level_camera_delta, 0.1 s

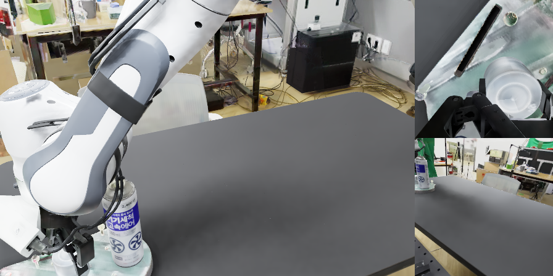R -250 554 472, 0 100 -1, -79 1 61, 58. Camera 605, 0 52 85, 100 0 0

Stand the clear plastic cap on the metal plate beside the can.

R500499500500500500460
